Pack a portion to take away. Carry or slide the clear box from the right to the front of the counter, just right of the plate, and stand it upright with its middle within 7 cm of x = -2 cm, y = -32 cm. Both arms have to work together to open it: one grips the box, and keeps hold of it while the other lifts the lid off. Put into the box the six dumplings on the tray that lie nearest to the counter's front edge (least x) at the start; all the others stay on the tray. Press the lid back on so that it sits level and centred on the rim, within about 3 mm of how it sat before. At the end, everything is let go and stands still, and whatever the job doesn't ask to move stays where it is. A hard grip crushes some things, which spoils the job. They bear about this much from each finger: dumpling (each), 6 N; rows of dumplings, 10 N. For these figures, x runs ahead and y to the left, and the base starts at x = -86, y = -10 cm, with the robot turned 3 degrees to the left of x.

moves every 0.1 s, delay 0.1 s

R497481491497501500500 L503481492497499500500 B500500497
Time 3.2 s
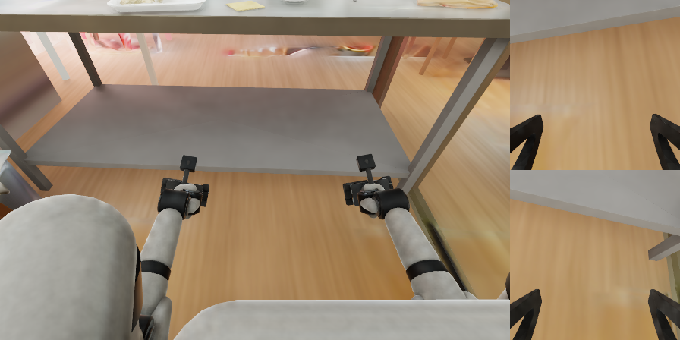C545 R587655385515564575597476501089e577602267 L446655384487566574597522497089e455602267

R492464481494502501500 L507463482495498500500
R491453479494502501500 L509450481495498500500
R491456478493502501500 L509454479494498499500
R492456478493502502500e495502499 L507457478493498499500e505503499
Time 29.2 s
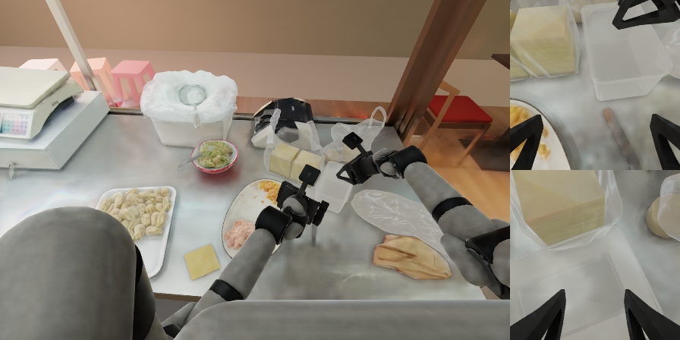C545 R572651394459577549578501563048e587584286 L543648366549552569581501442089e473608261

R505505498 L512503498
R506506498 L510502498
R506507497 L509503499501499500500
R506508496 L511504497
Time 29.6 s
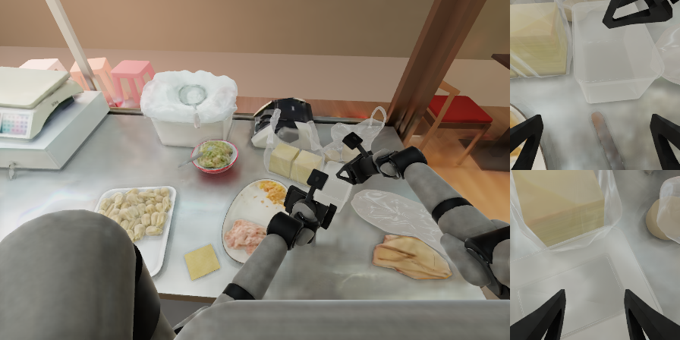C545 R572651395459576550578501563048e587584286 L547649365549551571582500443089e477609261

R506508495 L509503498501498500500
R507509495 L508502498e513501495
R506509495 L509502498
R507510494 L508503498500499499500
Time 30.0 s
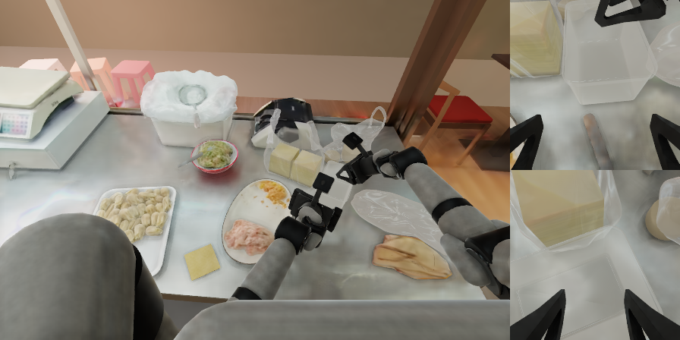C545 R572651395459576550577500563048e587584286 L550651364547551572583502445089e480609260

R507510494 L507503499
R506510494 L504501499
R506510494
R506510494
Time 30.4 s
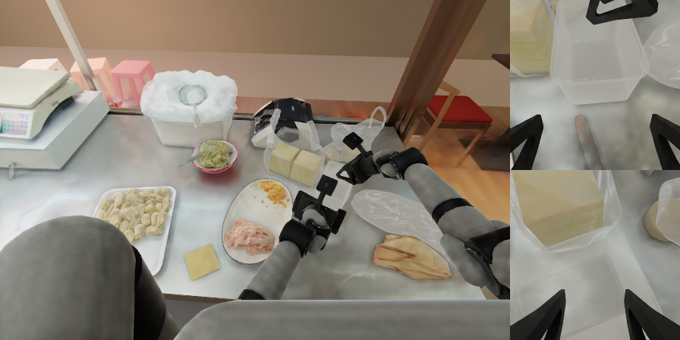C545 R572651395458575551577500563048e587584286 L552652364547551572583501445089e482609260

R506510494
R505508495
R505508495
R504508495
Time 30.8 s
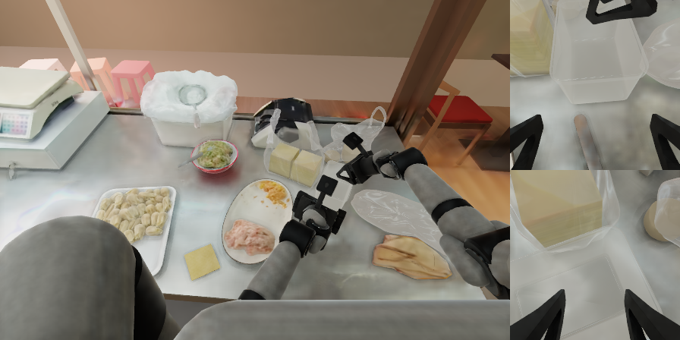C545 R572651395459575551578500563049e587584286 L552652364547551572583501445089e483609260

R504508495
R504508495
R504508495
R504508495
R504508495
R504508495
R504508495
R504508495 L507509505500498500500
R504508495 L515519509500496500500
R504508495e500500499 L511513507499497500500e514494511
R504508495 L508508509500497499500
R504508495 L510508511501496499500
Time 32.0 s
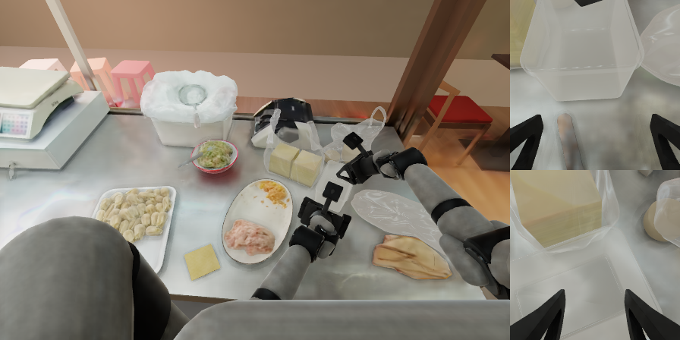C545 R572651395459575551578500563049e587584286 L557659364545551573585500448089e489607263

R504508494 L511512509500497500500
R504508494 L506504506
R504508494 L502502508501496500500
R504508494 L501504508501493500500
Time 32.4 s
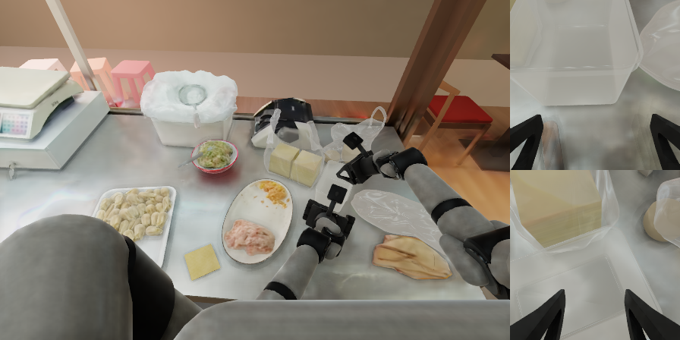C545 R572651395459575551578500563049e587584287 L561663366542551575587500451089e494605267

R504508494 L504507505500494500500
R504508494 L503503505500495499500e517495501
R504508494 L501503505500495499500e517495500
R504508494 L503503504500494499500
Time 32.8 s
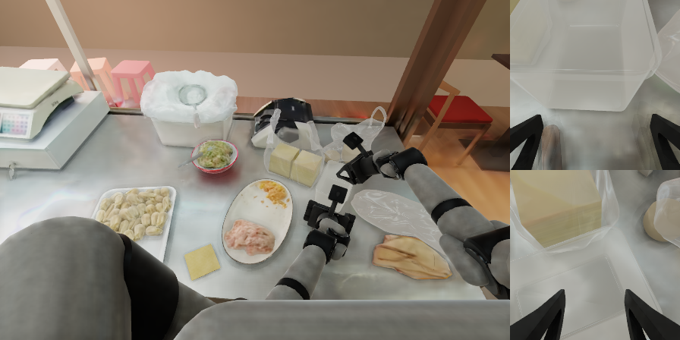C545 R572651395459575551578500563049e587584287 L561665370534550580591502459089e500602270

R504508494 L505506501499495499500
R504508494 L502505503499494500500
R504508494 L500501504500496500500
R504508494 L501495505
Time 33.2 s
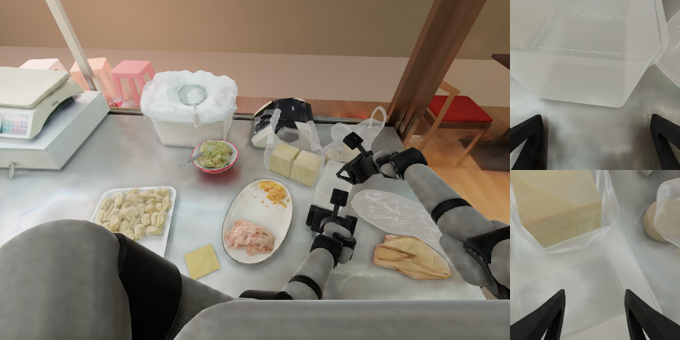C545 R572651395459575551578500563049e587584287 L562669368530551580594501465089e505599272

R504508494 L499497504e504499498
R504508494 L497500502e503500497
R504508494 L500499501
R504508494 L501500500
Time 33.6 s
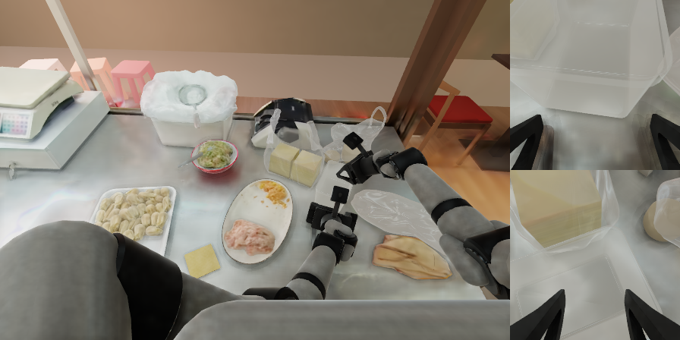C545 R572651395459575551578500563049e587584287 L562668370528550582594502466089e506598273

R504508494
R504508494
R504508494
R504508494
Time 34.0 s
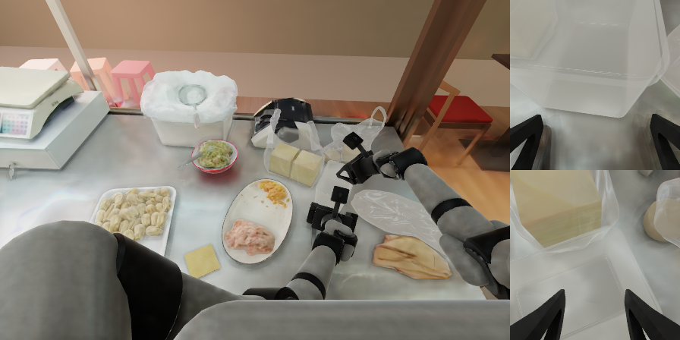C545 R572651395459575551578500563049e587584287 L562668370529550581594501466089e506598273

R504508494
R504508494
R504508494
R504508494
R504508494 L498501502
R504508494 L497502505
R504508494 L498502505
R504508494 L499498507
R504508494 L498499506
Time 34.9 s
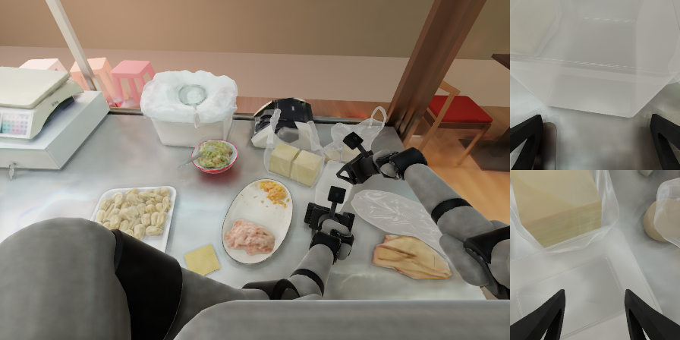C545 R572651395459575551578500563049e587584287 L561669371529551581594501466089e506597275

R504508494 L498500505
R504508494 L497500504
R504508494 L496500503500502500500e499503496
R504508494 L496500503500503500500e497505494
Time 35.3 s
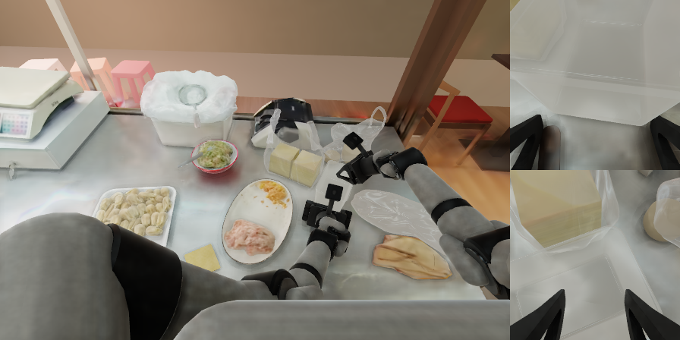C545 R572651395459575551578500563049e587584287 L560669374530550581594500466089e506596277

R504508494 L495500504500504501500
R503508494 L496501503500505501500
R503508494 L496502503500507501500
R503508494 L497501503500507501500
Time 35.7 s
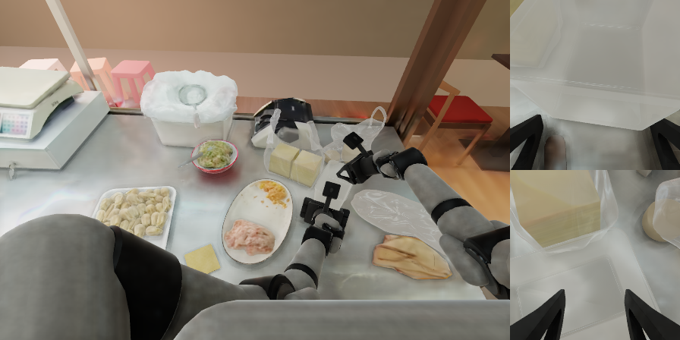C545 R572651396459575552578499563049e587584287 L559669375537550578591499458089e504597276

R503508494 L498501503500507501500
R503508494 L499501502500508501500
R503508494 L500500502500509501500
R503508494 L499501501500505501500
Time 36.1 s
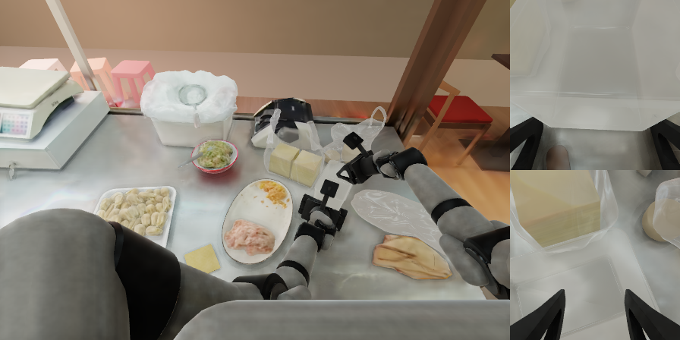C545 R572651396459575552578499563049e587584287 L560669376545550574585499448089e502598277

R503508494 Le496497505
R503508494 L500500500500500501495
R503508494 L499500500500500501495
R503508494 L499499501500499501490
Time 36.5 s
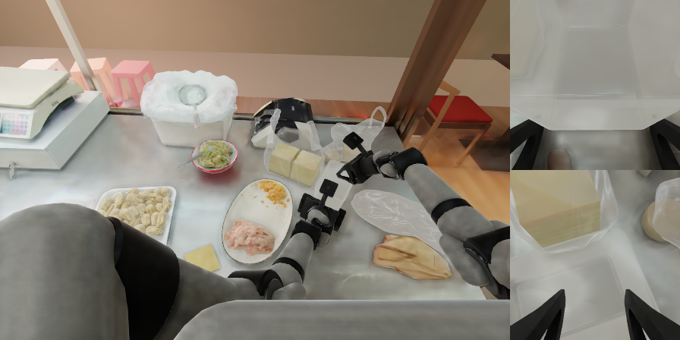C545 R572651396459575552578499563049e587584287 L560670376547551572584499446088e500597278

R503508494 L499498501501499501495
R503508494 L499499501501499501495
R503508494 L499499501500500501495
R503508494 L500499500500500500505
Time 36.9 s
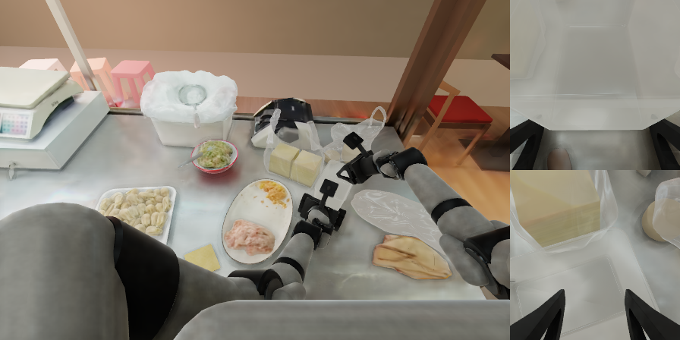C545 R572651396459575552578499563049e587584287 L560670376546551573585500447088e500597279

R503508494
R503508494
R503508494
R503508494
R503508494
R503508494
R503508494
R503508494
R503508494
R503508494
R503508494
R501503496
R499497499
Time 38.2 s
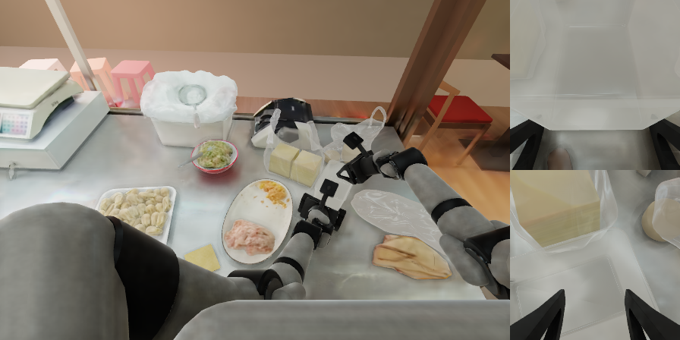C545 R572651396459575552578499563049e587584286 L559669376546551573584500447088e500597279

R499487498
R499477498
R507471492
R512465488503499502500
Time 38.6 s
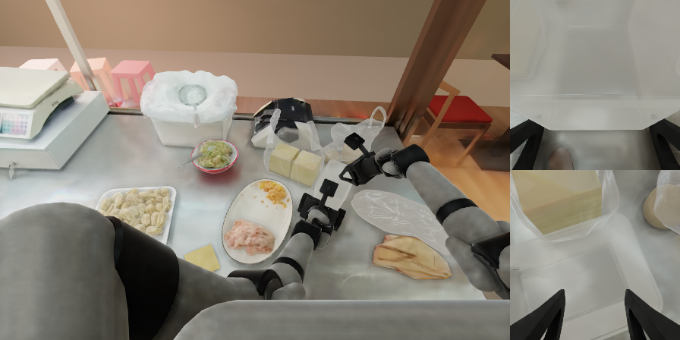C545 R574648392462579549579500562049e591584283 L559669376546551573585500447088e500597279

R510474492
R512481486
R510477481 Le497497505
R507478487 Le496497505
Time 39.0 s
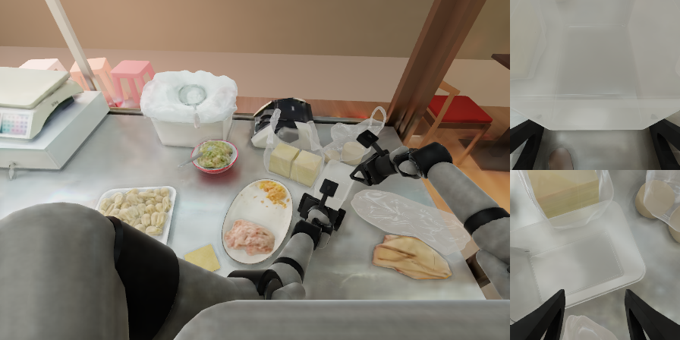C545 R579643385462578549579500562049e598584276 L559669376546551573585500447088e500597279

R509482486500501505481
R502481481499502510481
R499485476498503514490 L500490500
R500490476497505517500 L500481500
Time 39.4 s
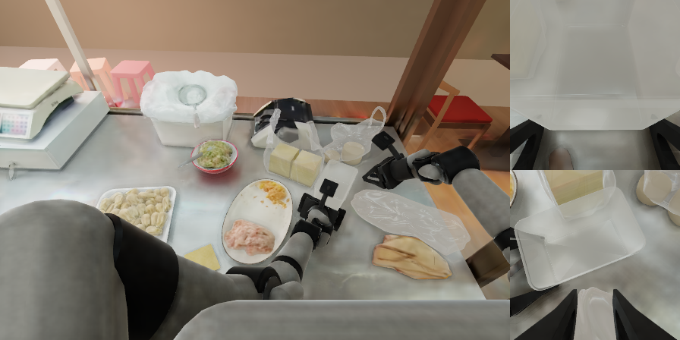C545 R584639377457576549581508558029e603586267 L559669376546550573584500446088e499597279

R495492475497506519500 L496479498
R492493475497506519500 L494482493
R492493475498505519500 L487491482498503501500
R492493476498505519500 L480498475498507501500
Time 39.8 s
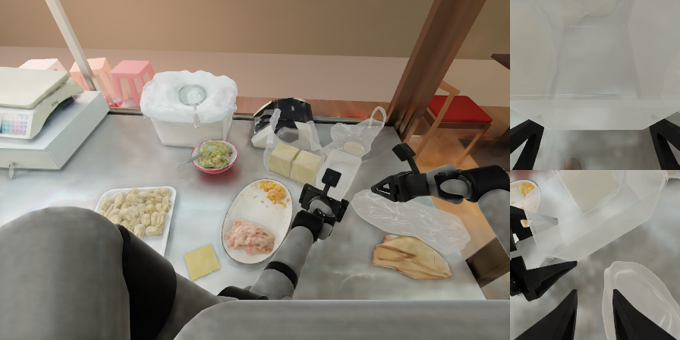C545 R586639365446568550582530548029e604591257 L558658376546549574584501446088e494602272

R492492476498506519500 L477505470498509501500
R491491476498506520500 L478508467498509501500
R492491476498506520500 L483507465498510500500
R492492476498506520500 L485505466498510500500
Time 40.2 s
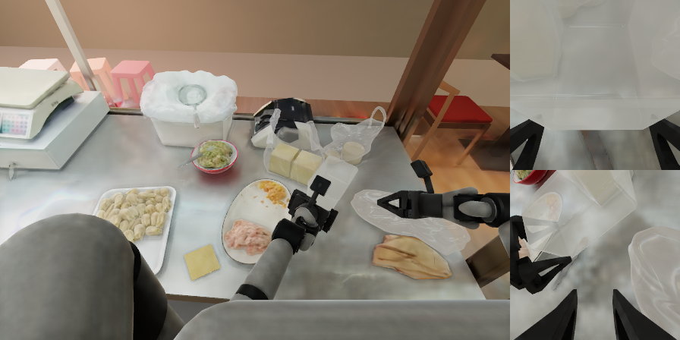C545 R585640354436557552576553537029e600596246 L549657367553549569578502438088e482608261

R492491477498506519500 L488505465498507500500
R493490478499506519500 L490504463498504500500
R493489478499507519500 L494505461498504500500
R494490478499507519500 L495506461498504500500
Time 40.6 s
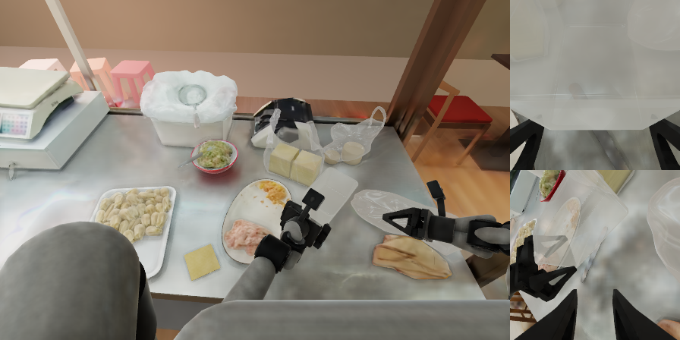C545 R585640342429543556564573525029e594601237 L544657354559549564573502432088e472611251

R494490478499507519500 L495505462498503500500
R496490478499507519500 L497503462498503500500
R496490478499507519500 L497503462499503500500
R496490478499507519500 L496503463
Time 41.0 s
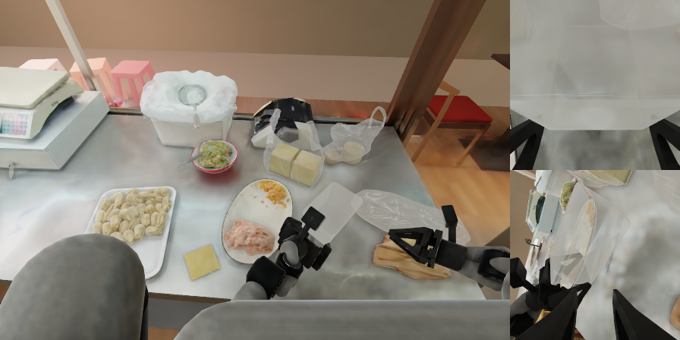C545 R584641331427529562546588513029e587604229 L542658340561550561570502428088e464611241

R497490478499507519500 L496503463499503500500
R499491478499508519500 L497501463499503499500e479492483
R498493480499508519500 L496506466499503500500
R497494481499508518500e485501485 L496511468
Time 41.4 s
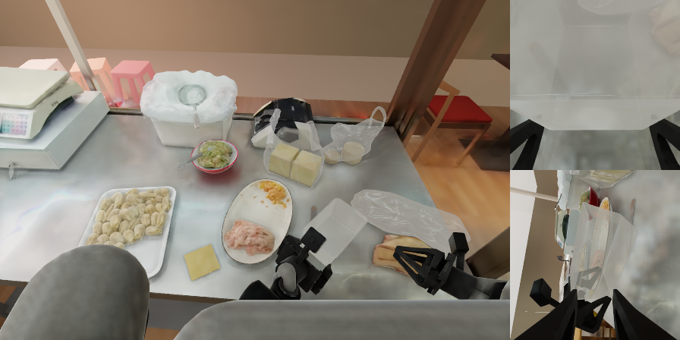C545 R583641320428515568523597504029e580606222 L540659326563550559567502426088e458609234

R494496484500508517500e485501486 L498516479
R493501484499508515500 L501517487
R488506488500505509500 L500518495
R486507493502502503500 L500512501
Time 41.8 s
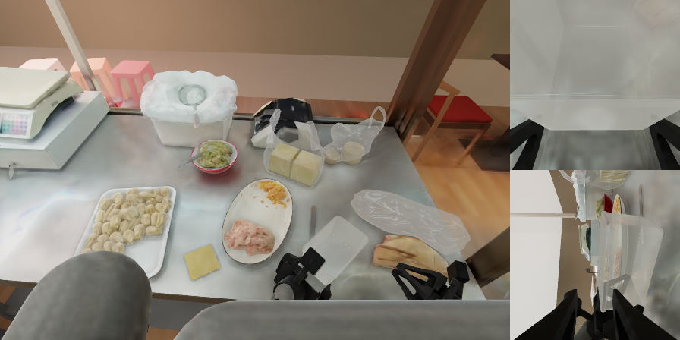C545 R580643311433503574501600498029e574607216 L540665318565551557566501425088e455608230

R487504497503501500500 L500508502
R494498502503500499500 L499504502
R495496505504500499500e502498497 L499503502
R494497506505500500500e502498498 L499503503
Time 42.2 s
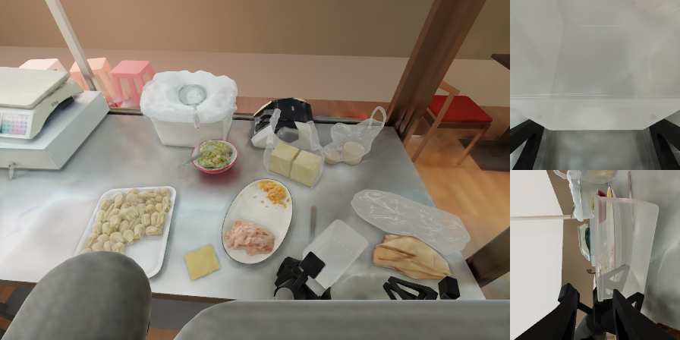C545 R575648307434503575499600496029e571606212 L540668317565551557566500425088e456608230

R494497506504500500500 L499504502
R496496505503501500500 L499503502
R496497506503501499500 L499502502
R496497506503500499500 L499502502
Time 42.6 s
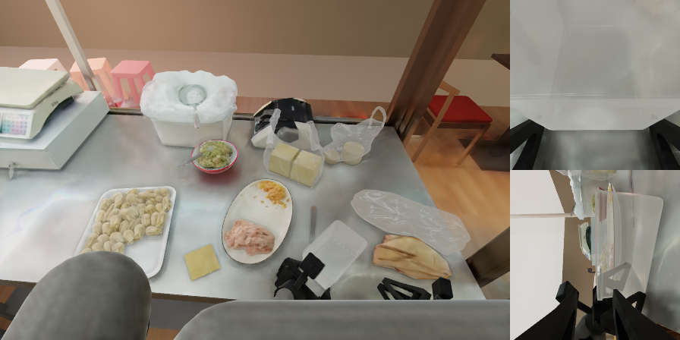C545 R573650306434502575499600497029e571606211 L540669317565551557566500425088e457608230

R496497506503500499500 L499502502
R497497507504501499500 L498503502
R499495507504501500500 L498503502
R500492507504500500500 L498502502
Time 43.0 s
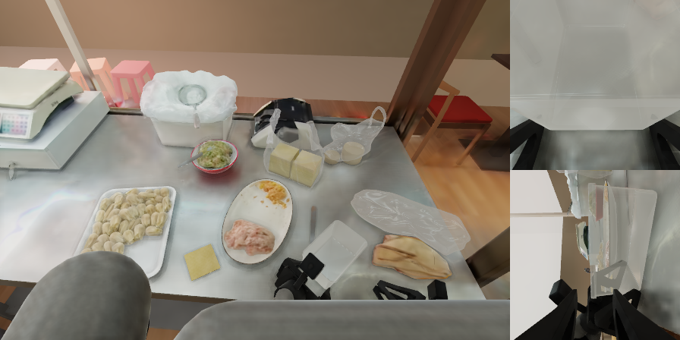C545 R570652306433502575499600497029e570606211 L540669318565550557566500425088e457608230

R502491508503500499500 L498502501
R502492508503501499500 L498502501
R502492508504501500500 L498502501
R502492508503501500500 L498502501
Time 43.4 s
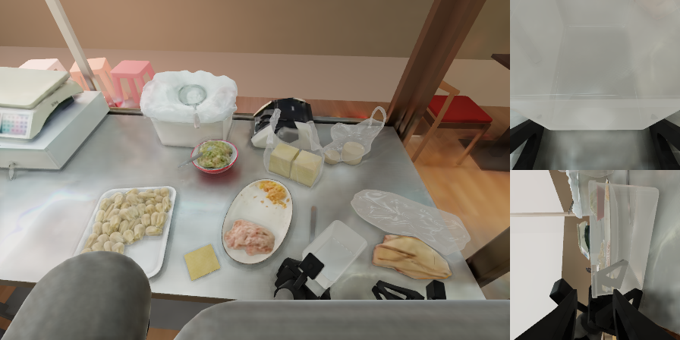C545 R570652306434502575499600497029e570606211 L540669318565550557566500425088e457608230

R502493506 L499502500
R501495504 L499503499
R501496503 L499502499
R500497502 L499502499
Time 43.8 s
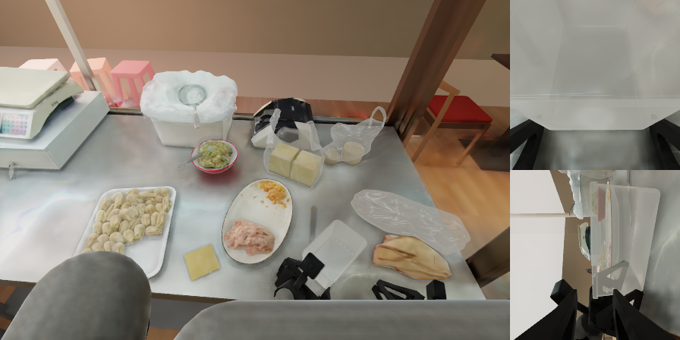C545 R570652306434501575499600498029e569606211 L540669318565550558566500425088e457608230

R500498502
R501498501
hold
hold
hold
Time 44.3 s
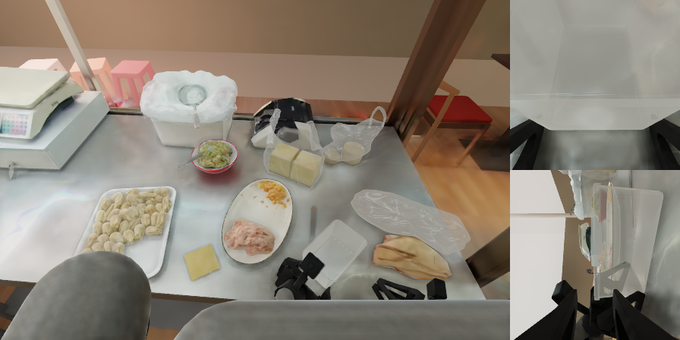C545 R570651307434501575499600499029e569607211 L541669318565550558566500425088e457608230

hold
R493500508
R487500517500499500500
R483499522
R484499522501498499500
R486500518
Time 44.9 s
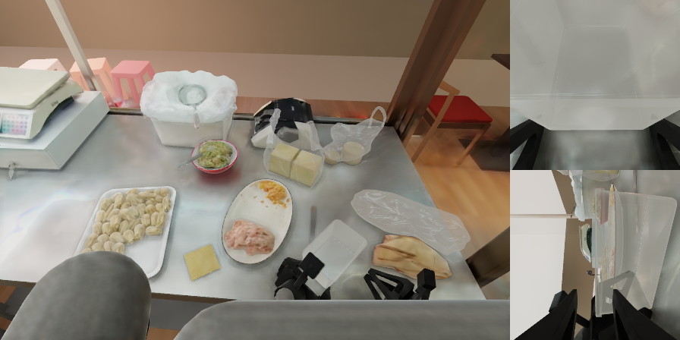C545 R566650313434500575499600500029e567608215 L541669318565550558566500425088e457608230

R487502516
R490502511
R491502507
R493503505
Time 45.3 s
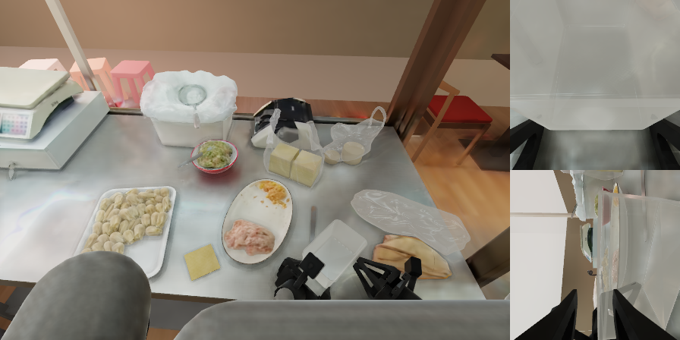C545 R562650319433499574499600500029e565610219 L541669318565550558566500425088e457608230

R492503506
R495502504
R497502501
R498502499499499500495
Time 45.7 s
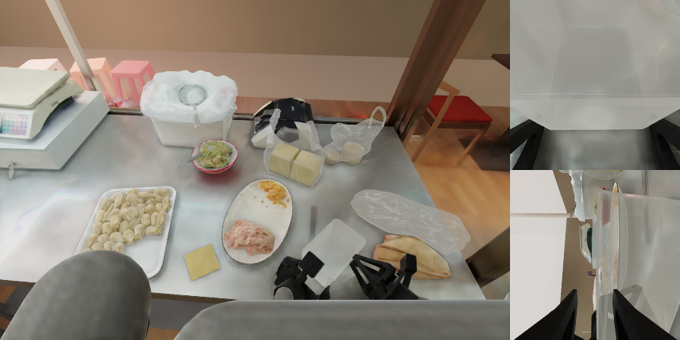C545 R560650321433499574499600500029e564610220 L540669319564550558566501425088e457608231

R498503499499499500495
R499502500499499500495
R498501500499499500495
R499501500500500500495
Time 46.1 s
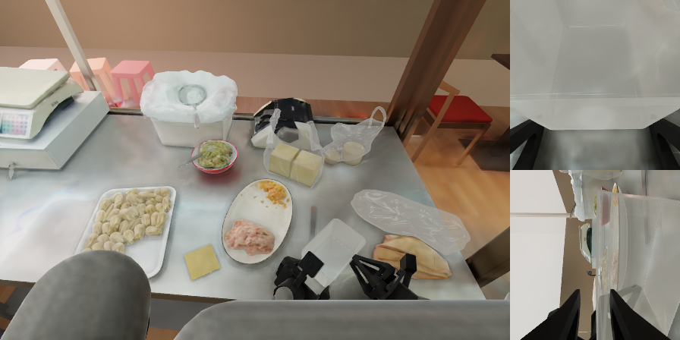C545 R560650321433500574500600500022e564611220 L540670319564550558567501425087e457608231

R499500500500500500495
R499500499500499500495 L501498499
R499500500500500500495
R499499500500500500495
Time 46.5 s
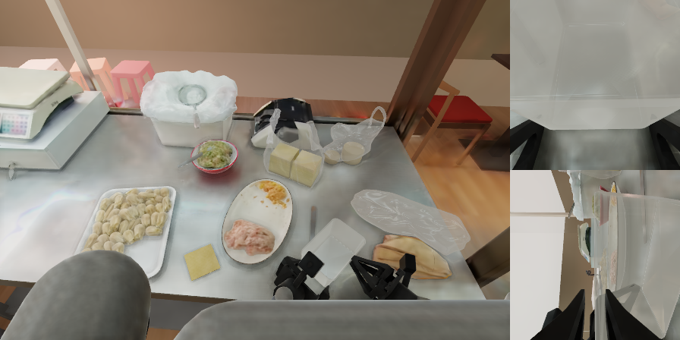C545 R560651321433500574500600499016e564611221 L540670319564550558567501425087e457608231

R499499500500500500495 L501498499
R500500500500500500495
R501500500500500500495
R501499500500500500495
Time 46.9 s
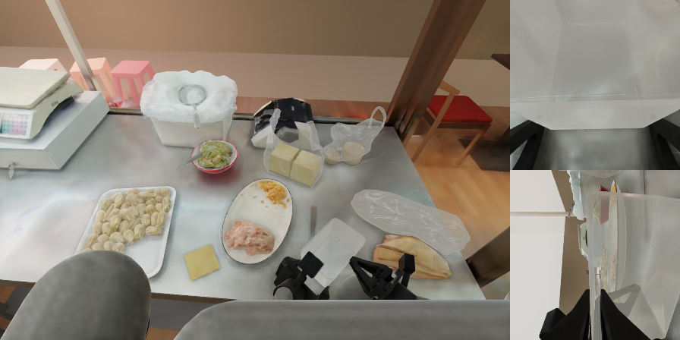C545 R559651321433500574500600499008e564611221 L540670319564550558566501425087e457608231

R501499500500500500495
R501499500500500500495
R501499500500500500495
R501493500500500500507
R501487500
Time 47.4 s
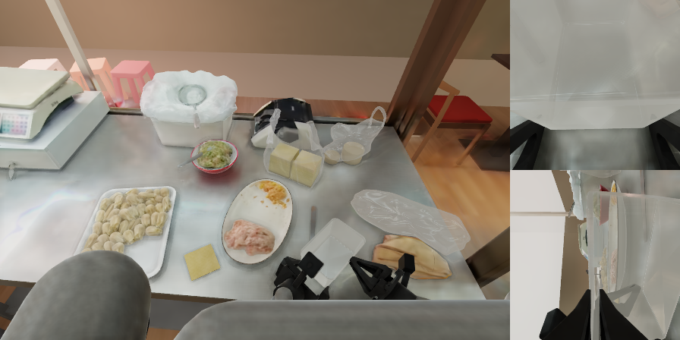C545 R559651321432500574500600499006e564611221 L540670319564551558566501425087e457608231

R500484500
R499485500 L500499502
R499491499
R500496499
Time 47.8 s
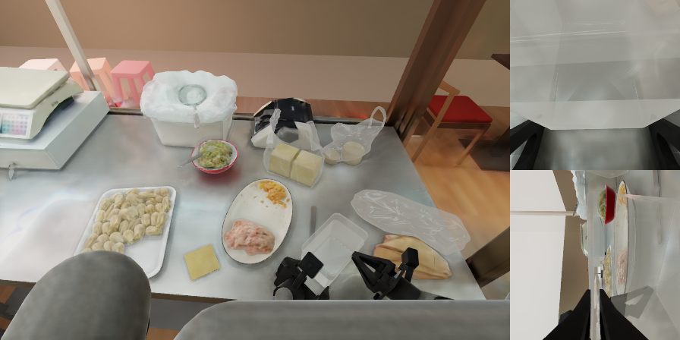C545 R560645322432500573500600500007e562611221 L540670318564551558566501425087e457608231

hold
hold
hold
hold
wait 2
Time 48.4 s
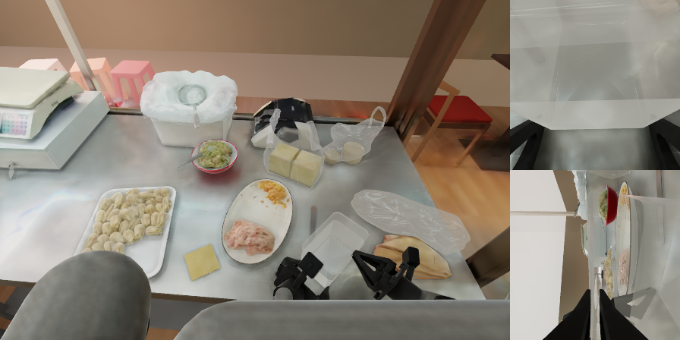C545 R560644322432500574500600500007e562611221 L540670318564551558566501425087e457608231

hold
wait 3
R508500491500503500500 L500500499500501500514
R515500483500506500500
R519502478500508500500
